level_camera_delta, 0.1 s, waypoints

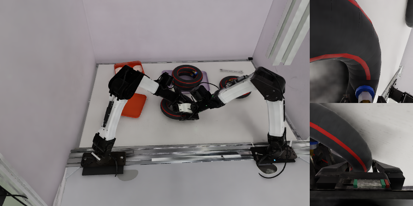R 142 909 810, -65 74 19, 15 37 -92, 43. L 169 890 888, 80 60 6, 59 -80 12, 26. Camera 939, 0 71 71, 100 0 0

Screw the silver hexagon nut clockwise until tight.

R503504498498500497489 L500500502519513502478
